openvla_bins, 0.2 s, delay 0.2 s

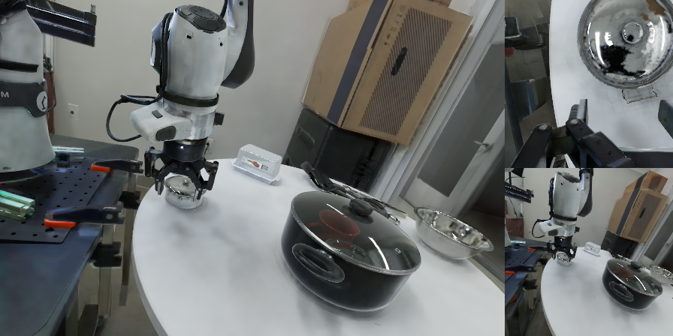R -157 56 547, -26 77 59, 96 23 14, 66. Camera 335, 27 -90 -35

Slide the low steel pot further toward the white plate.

127 127 139 128 128 128 206
